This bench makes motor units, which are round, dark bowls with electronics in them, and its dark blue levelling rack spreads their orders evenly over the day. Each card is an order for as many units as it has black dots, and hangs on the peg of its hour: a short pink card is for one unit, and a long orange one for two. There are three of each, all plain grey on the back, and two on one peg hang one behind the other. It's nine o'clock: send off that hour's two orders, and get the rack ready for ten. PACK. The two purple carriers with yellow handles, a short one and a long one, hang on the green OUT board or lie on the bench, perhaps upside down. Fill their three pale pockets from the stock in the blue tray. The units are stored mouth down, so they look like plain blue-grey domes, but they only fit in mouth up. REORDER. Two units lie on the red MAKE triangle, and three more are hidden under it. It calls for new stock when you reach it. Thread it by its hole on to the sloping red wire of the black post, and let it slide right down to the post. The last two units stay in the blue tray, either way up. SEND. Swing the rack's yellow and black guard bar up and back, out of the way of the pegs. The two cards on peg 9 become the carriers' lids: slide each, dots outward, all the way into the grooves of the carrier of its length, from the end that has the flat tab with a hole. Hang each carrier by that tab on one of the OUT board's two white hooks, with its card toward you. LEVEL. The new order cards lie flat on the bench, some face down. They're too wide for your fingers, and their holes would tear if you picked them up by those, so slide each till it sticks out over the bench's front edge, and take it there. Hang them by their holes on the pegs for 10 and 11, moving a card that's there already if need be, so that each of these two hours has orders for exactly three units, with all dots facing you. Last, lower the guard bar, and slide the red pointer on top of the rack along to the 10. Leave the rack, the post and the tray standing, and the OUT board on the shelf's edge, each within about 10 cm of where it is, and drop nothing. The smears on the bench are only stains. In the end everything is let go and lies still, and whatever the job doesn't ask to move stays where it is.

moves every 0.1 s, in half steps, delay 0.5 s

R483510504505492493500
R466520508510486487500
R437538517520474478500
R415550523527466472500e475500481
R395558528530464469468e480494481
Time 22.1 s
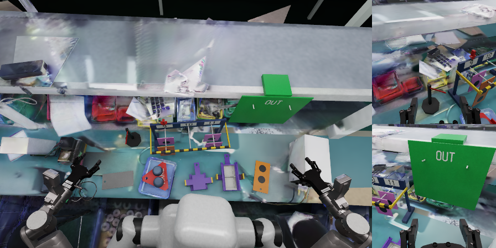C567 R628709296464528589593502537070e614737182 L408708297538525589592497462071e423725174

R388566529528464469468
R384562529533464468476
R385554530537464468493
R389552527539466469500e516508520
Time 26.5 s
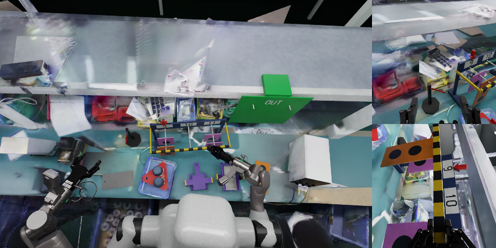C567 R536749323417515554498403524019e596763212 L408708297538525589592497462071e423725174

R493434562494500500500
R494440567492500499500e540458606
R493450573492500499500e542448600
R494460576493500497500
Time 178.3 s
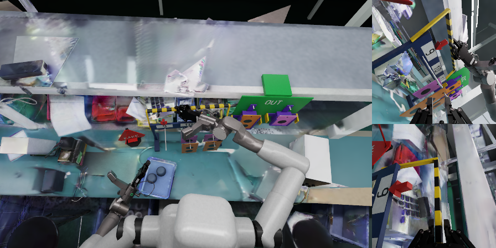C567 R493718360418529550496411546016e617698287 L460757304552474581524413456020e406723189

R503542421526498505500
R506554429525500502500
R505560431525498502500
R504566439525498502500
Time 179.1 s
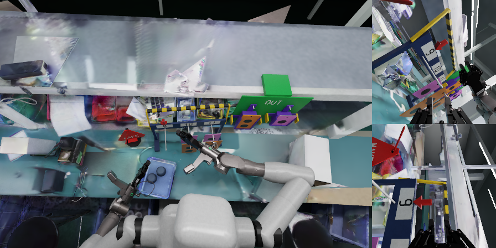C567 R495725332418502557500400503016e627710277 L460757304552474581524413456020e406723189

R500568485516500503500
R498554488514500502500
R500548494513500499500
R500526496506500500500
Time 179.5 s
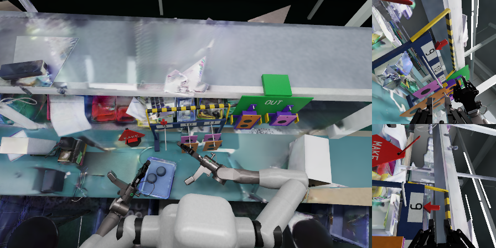C567 R496738322418487555502402481016e626719275 L460757304552474581524413456020e406723189

R499512497
hold
hold
hold
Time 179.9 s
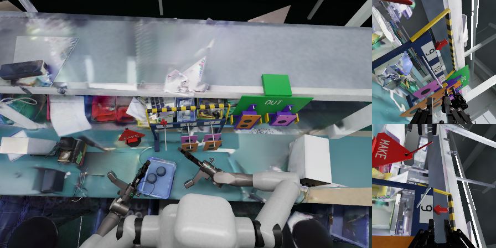C567 R497749319418479553503405468016e622727274 L460757304552474581524413456020e406723189

R500498500500500500518 L497488503507500509500
R501498498500500500518 L492474503515500517500
R515502489500500500512 L486456512522500531500
R529508482 L485444515525502543500
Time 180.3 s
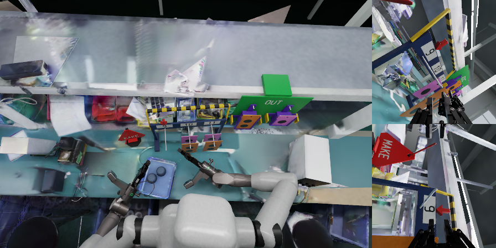C567 R497752319418478553503406466016e621729274 L460757304552474581524413456020e406723189

R545514471 L496440531523508549506
R554518464 L506444542520512552506
R547516470 L521452554516518550512
R535512480 L530458563513522551509
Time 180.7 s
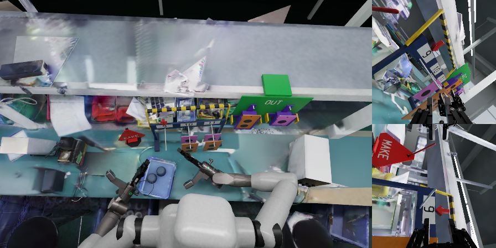C567 R497751319418478553504406466032e622729273 L459754305555473579532419451020e405721189

R517504490 L538458566516524550505
R506504496 L539456566518526549500
L535456571526520546500
L530452578536514543500
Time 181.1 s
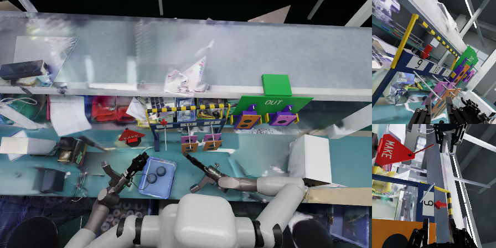C567 R506754313418478553504406466033e627727269 L459744312567483572553442438026e399714194

L528464583530510532500
L525476591523506523500
L518492571513504514500
L514498549509504510500
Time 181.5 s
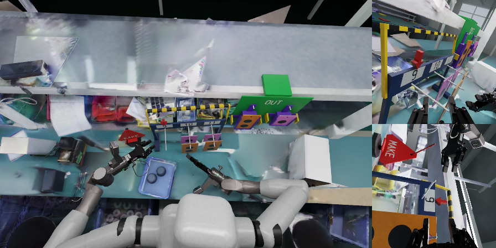C567 R509755311418478553503406466033e629726266 L467737324581503559557469424033e391708211

L504502526504500506500
L501504507
hold
hold
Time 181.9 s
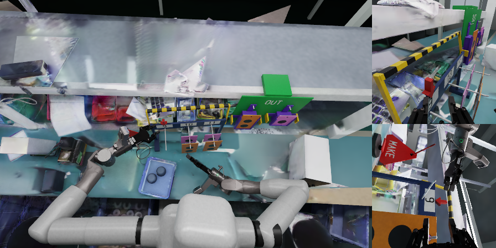C567 R509755311418478553503406466033e629726266 L472730341583509555556496417033e387698232

hold
hold
hold
hold
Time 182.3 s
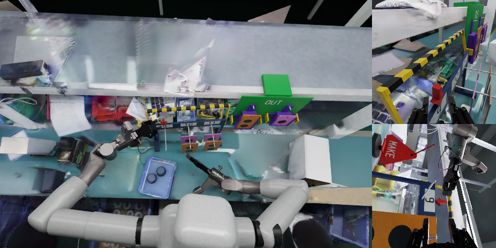C567 R509755311418478553503406466033e629726266 L473730346583510555555501417033e388693239

hold
R497482497501490503500 L482498490
R492462492503482503500 L465496479
R489428506500474504500 L439490464
R485402515498468506500 L421484451
R489402558481480499500 L414478453
R491416589465494490500e517452501 L416478456
R491428594462502486495e511464500 L437484469
R493444590461508486495 L455490479
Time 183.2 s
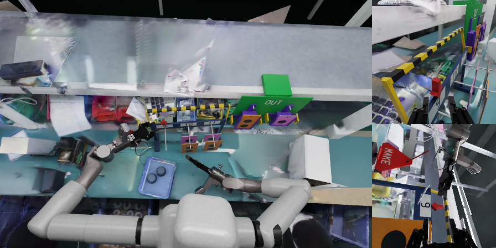C567 R507750309414477545508406468033e631723266 L468731342583512554555500416033e388697232

R483452577461508484500 L479494489
R472448566462506482500 L490498498
R457438545465500481500
R447426532467496480500
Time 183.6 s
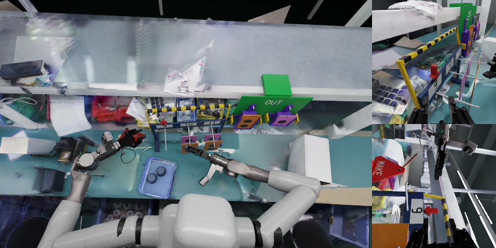C567 R504736321408489538508401490033e634713268 L453728332583511554555500416033e390710215

R455430544462504486500e451472555
R468436565458514491500e445480553
R481456572456518497500
R489462573461520501500
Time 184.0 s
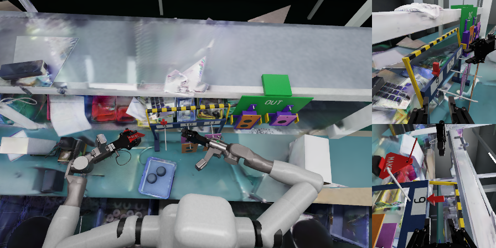C567 R501729335410515542494403522029e631706273 L449727330583510555556501417033e391712211

R495474559471516501500
R496480540480510500500
R499490519489506500500
R499492508
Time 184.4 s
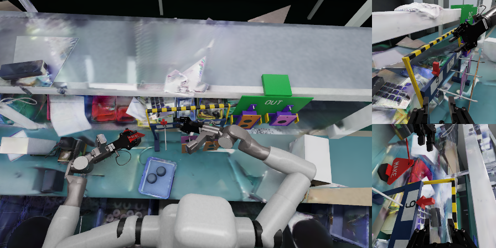C567 R493719345415537538487416552029e622700283 L449727330583510555555501417033e391712211

R498494499
R498494499
R498496499
R498496499
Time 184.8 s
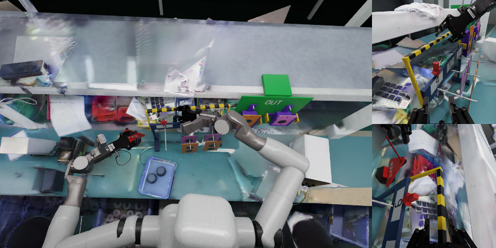C567 R493715355419544538493428569029e615697289 L449727330583510555555501417033e391712211

hold
hold
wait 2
R488506508
R475514513
